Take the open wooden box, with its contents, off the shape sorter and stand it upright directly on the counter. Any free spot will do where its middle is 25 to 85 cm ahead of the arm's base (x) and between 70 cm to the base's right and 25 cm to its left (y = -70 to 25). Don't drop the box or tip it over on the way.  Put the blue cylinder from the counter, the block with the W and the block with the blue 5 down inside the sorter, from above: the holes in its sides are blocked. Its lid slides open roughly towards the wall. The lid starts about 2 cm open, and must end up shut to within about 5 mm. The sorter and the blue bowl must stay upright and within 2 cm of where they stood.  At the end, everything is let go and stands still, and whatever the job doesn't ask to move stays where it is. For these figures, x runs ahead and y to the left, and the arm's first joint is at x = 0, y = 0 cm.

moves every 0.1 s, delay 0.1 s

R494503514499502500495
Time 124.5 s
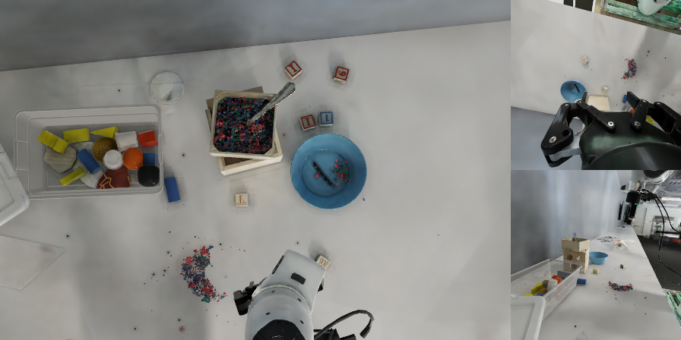C586 R509747217504599512405508469088e483685092

R489506527499504500495
R488505530499504501495
R485505539499505501492
R484505545499506501492
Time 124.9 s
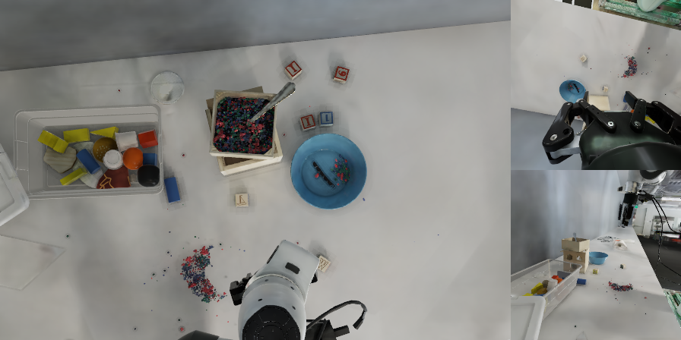C586 R507749221504599511405507471083e483684096

R482505551499506501493
R486503541499505501500
R486503543498505501493
R485503545499506501493
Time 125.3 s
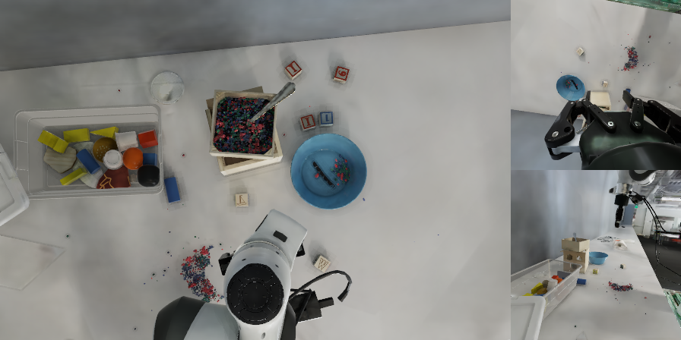C586 R502752231504600509403506475075e483681107

R483503550499507502494
R486501541499505501500
R486503543499505501492
R484504545499506501492
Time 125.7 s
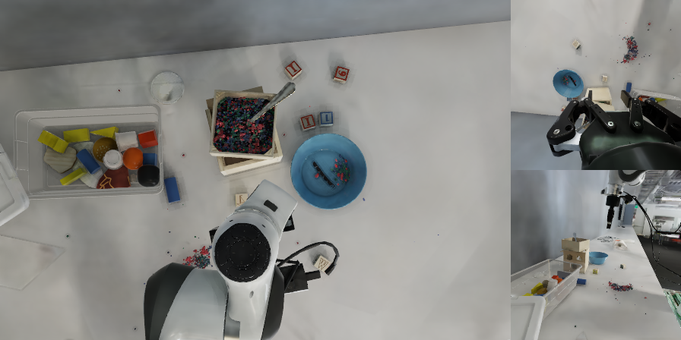C586 R498754243504600507402505480066e481681120

R482505549499507502494
R485503540499506501500
R485505542499506501493
R484505544498506502493
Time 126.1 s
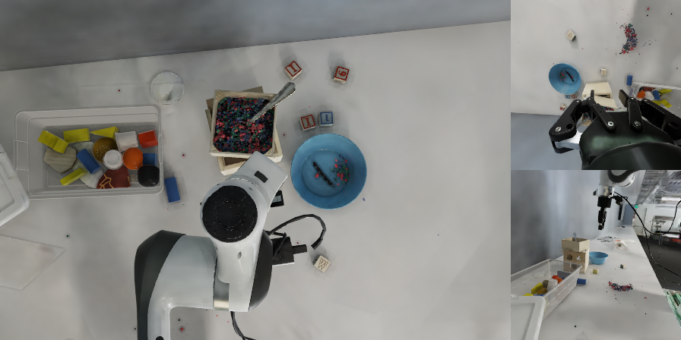C586 R494756252504600506401505485060e480681129

R482506548498507502492
R486504538498505502500
R485506539497505501492
R483506540497506502492
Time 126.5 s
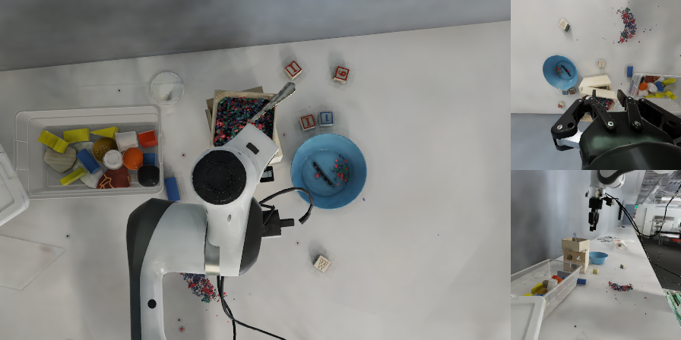C586 R489759265503600505401503490052e479684142

R481507544497507502493
R484505536497505502500
R484507537497505501493
R484507538497506501492
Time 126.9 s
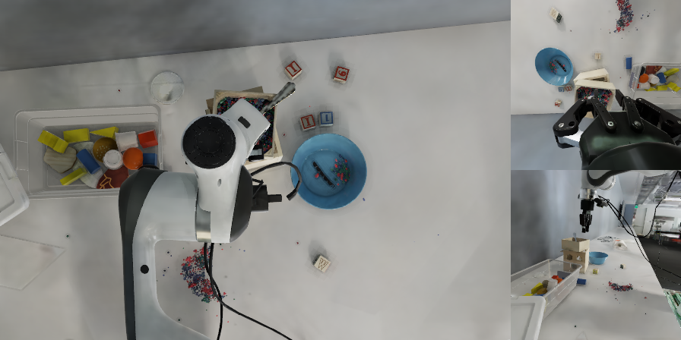C586 R485762275502600503400502495045e477688153

R484506538497506502493
R485506536497506502500
R489504526498504501500
R491503522498503501495
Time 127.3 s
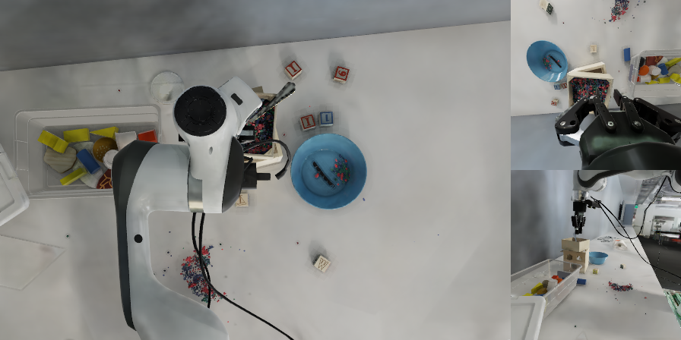C586 R481765284501600502400501499037e476693162

R491501519498503501495
R491500517498503502500
R491500516498503502500
R492501514498503501500
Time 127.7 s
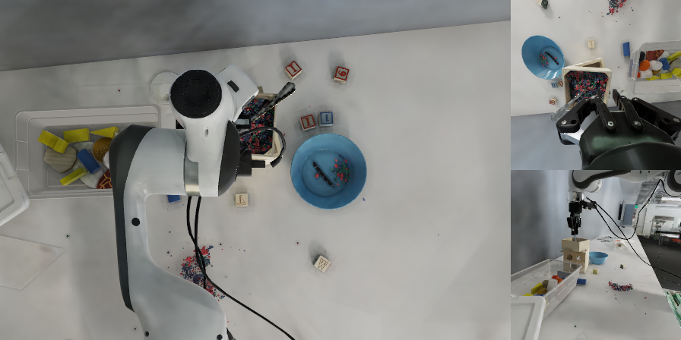C586 R480766288501600501400501501032e475697167

R492501513498503501500
R492501512499503501500
R492501512499503501500
R493500509
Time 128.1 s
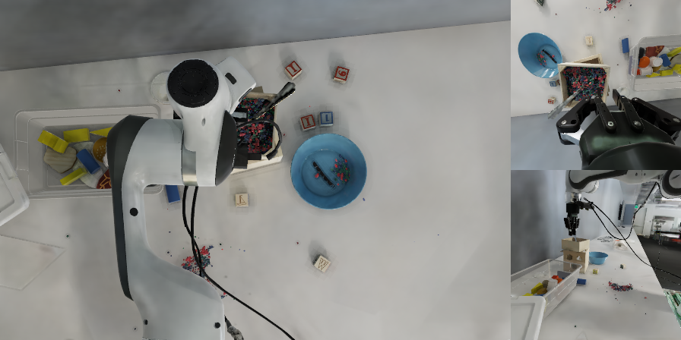C586 R478767291501600501400501502032e475699170

R494499506
R495498504
R496497503
R496497502
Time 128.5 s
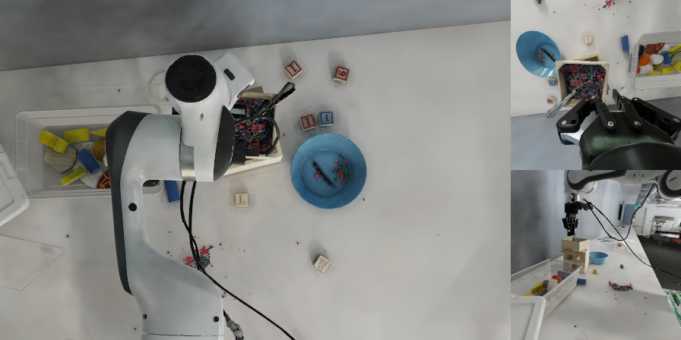C586 R478768292501600501400501503032e475701172

R497498502
R498499501
hold
hold
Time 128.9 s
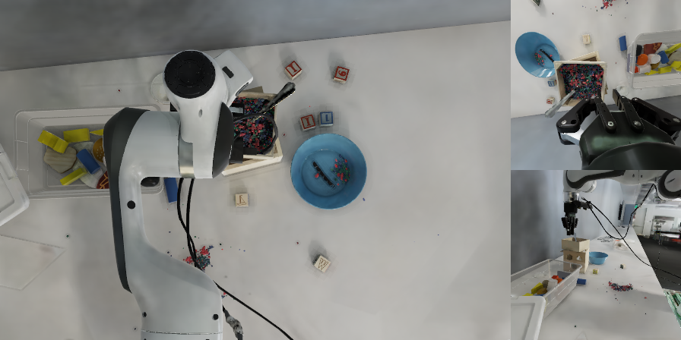C586 R477767293500600500400500504032e474702173

hold
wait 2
R500508500500501501500
R499517502500502501500
R500516502
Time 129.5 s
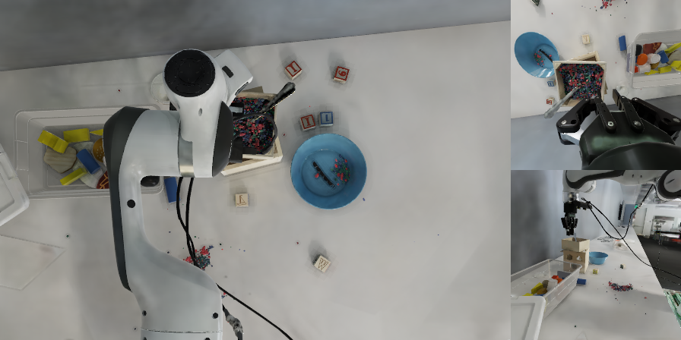C586 R476768293500600499400500505032e474702174

R501520502
R501520502
R501519502502501500500
R501518501
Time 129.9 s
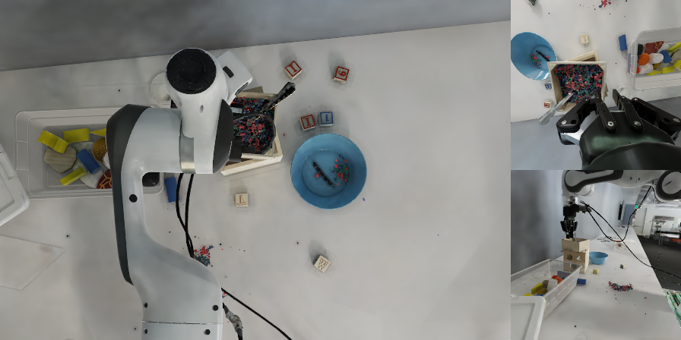C586 R476772293500600498400500506032e474704175

R501514500
R500512500
R500512499
R500511499
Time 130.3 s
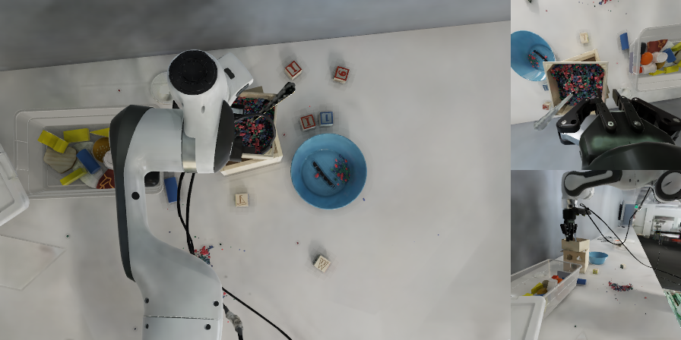C586 R476776294500600498400500507032e474704175

R500511499
R499510499
R499508499
R499507500
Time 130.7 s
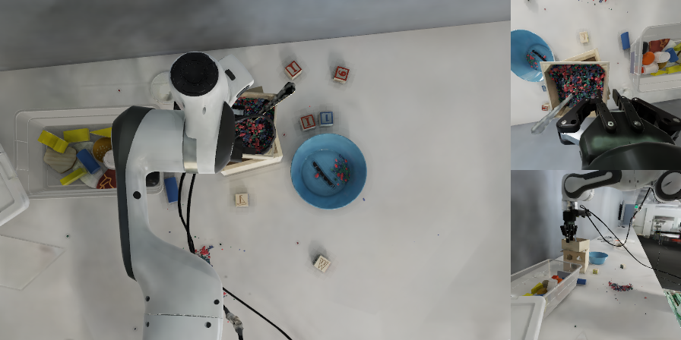C586 R477778294500600498400500507032e474704175

R499505500502500500468
R499504500502500500468
R499504500502500500471
R499504500502500500481
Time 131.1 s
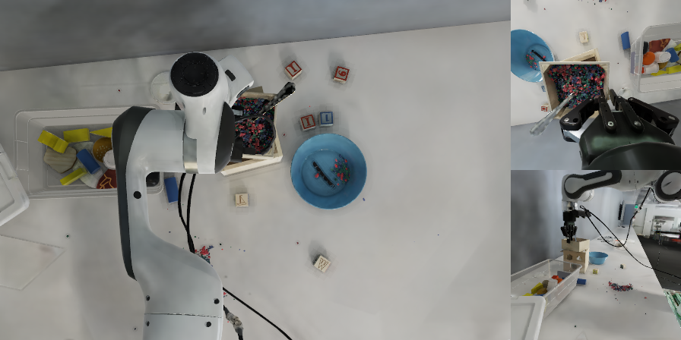C586 R477779294500600498400500507014e474704175

R499503499502500500491
R499503498502500500495
R499503498
R499503498
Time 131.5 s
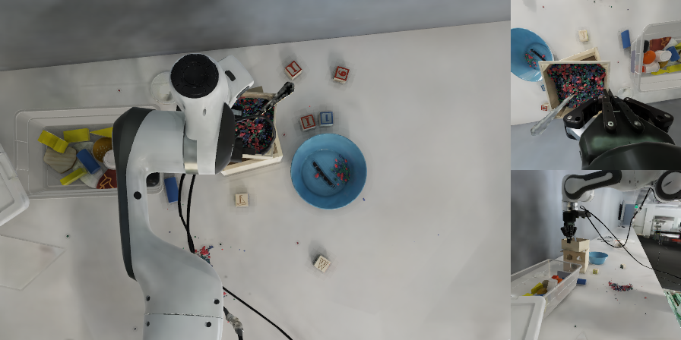C586 R477779294500600499400500507005e474704175

R499503497
R499503497
R499503497
R499503497
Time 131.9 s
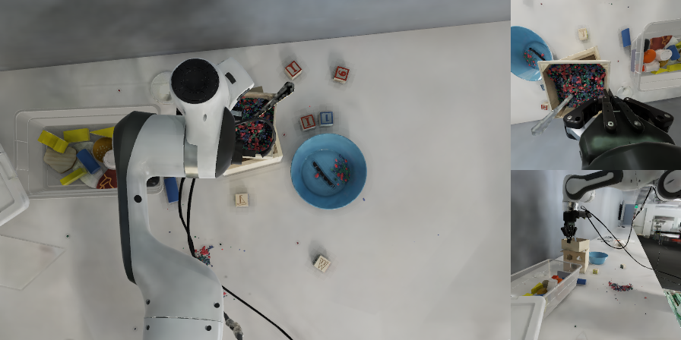C586 R477779294500600501400500507005e474702174

R499503497
R499503497
R499503497
R499503497
R499503497
R499503497
R499503497
R499503497
R499503497
R499503497
R499503497
R499503497
R499503497
R500492498
R500482498
R508471494
R516461490
R529461484
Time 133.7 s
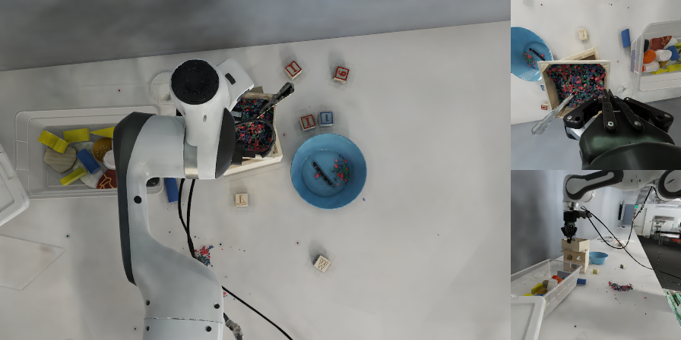C586 R477778293499600500400499507005e475702173

R541463480
R547468477
R549474472
R548477470
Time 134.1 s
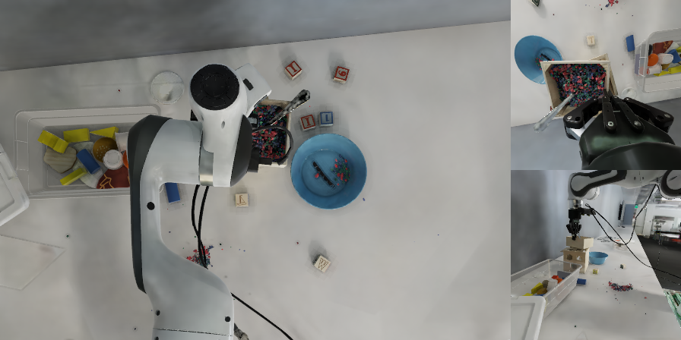C586 R487775288499600499400500509005e477699169

R546478471
R546477472
R547477474502498499495
R547477474503498499495
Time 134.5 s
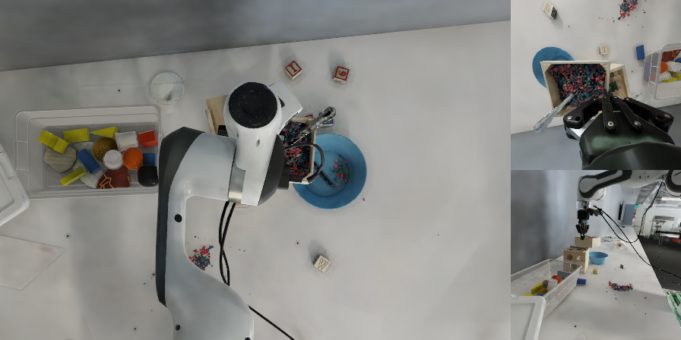C586 R500775279499600497400499509005e480695164

R548477475503498499495
R548477475503498499495
R547477476503498498495
R548477477504498498495
